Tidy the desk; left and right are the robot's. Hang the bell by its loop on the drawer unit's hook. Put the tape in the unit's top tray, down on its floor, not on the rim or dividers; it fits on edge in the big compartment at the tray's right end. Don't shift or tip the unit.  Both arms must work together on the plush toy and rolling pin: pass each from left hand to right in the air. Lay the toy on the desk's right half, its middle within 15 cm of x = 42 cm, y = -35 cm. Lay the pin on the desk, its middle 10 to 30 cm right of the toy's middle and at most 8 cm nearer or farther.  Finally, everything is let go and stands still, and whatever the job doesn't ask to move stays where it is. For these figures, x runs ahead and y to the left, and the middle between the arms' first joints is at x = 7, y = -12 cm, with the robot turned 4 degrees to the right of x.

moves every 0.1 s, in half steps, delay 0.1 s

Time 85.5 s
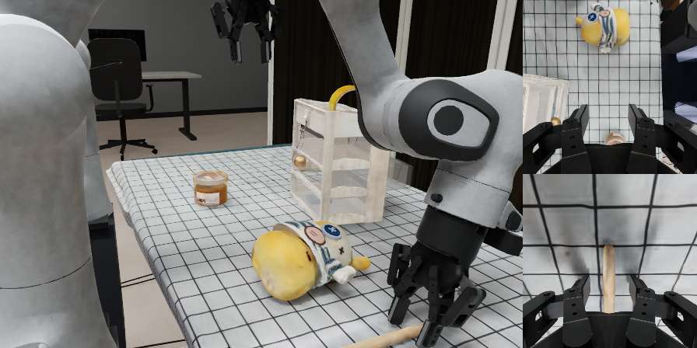C517 R549589369468594486539500408044e486445378 L496507451507598484408500461045e372432456

R494476500
R494458498
R497420497
R498388495
R498370493
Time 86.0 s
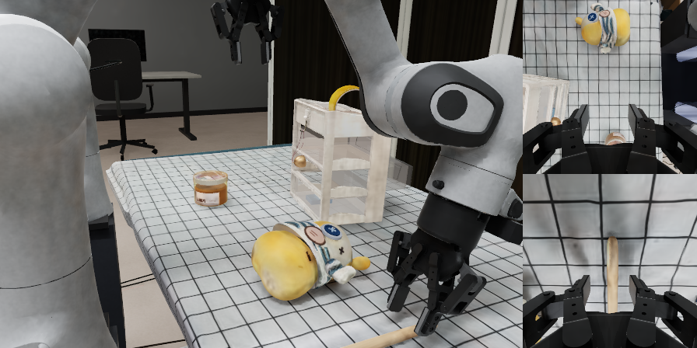C517 R549583370467594489538502408044e482442375 L496507451507598484408500461045e372432456

R498364493495498496500
R498380495493498495500
R498402495491498497500
R498434493490498499500
R501458492488500498500
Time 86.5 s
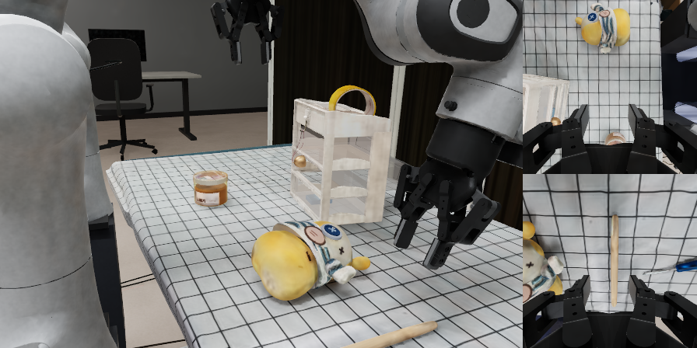C517 R548560370468594492538505408044e470433366 L496507451507598484408500461045e372432456

R503482491488500498500
R506496489485500499500
R506502489485498499500
R506502489485498499500
R508502490488498498500
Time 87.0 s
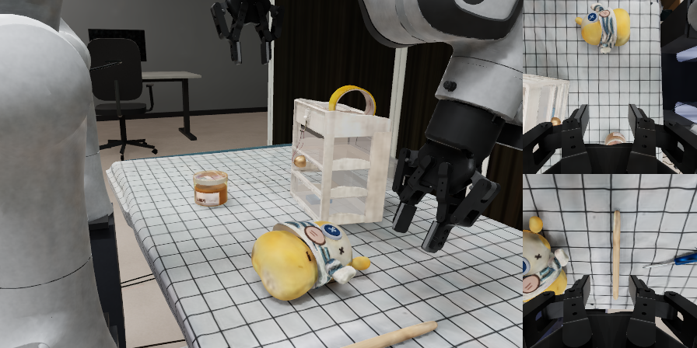C517 R547556370468594492538505408044e467431363 L496507451507598484408500461045e372432456

R508502490488498498500
R507502492490500499500
R506502494492500499500
R506504496
R505504498
